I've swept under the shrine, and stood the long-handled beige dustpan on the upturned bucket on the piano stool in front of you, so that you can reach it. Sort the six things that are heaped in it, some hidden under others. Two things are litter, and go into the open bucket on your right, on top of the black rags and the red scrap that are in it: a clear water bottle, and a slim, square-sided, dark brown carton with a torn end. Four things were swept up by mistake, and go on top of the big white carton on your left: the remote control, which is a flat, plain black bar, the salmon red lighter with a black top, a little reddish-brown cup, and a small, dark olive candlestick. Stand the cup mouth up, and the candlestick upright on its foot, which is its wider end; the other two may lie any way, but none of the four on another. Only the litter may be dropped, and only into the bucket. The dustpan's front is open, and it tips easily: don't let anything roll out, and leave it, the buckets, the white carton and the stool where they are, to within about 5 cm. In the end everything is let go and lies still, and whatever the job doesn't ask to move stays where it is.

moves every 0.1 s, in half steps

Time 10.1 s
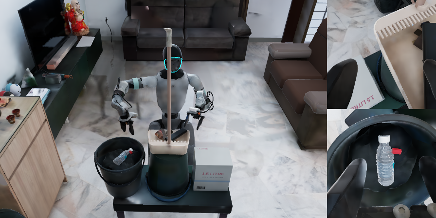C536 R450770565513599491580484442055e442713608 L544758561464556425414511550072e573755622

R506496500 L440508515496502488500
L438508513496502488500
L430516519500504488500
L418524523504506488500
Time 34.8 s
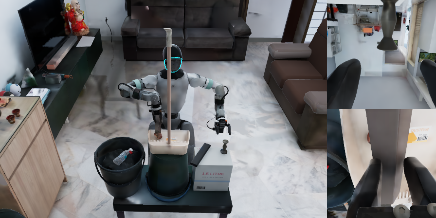C536 R494760577514598483599485495022e446711600 L596778571495520402600501495066e595733635

R401446453500558480490
R391480439502564482490
R383504435504566484490
R375532437506568484490
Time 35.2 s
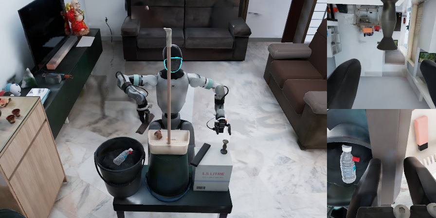C536 R474757567515596478587477457022e442704612 L596778571495520402600501495066e595733635

R371548443504568484490
R369562447500572484490
R369572451496574486490
R383578455494572486490
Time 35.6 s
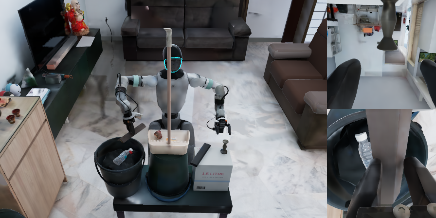C536 R454768558515595473559469426022e441708611 L596778571495520402600501495066e595733635

R394578459490570488490
R410568467490564490490
R416560473490558492490
R432548481490548494490
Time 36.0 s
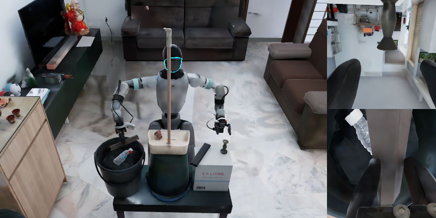C536 R441781552512592463528461412022e442716607 L596778571495520402600501495066e595733635

R440540487492542498490
R458522494494526500530
R472508500498514502530
R480502504500506502523
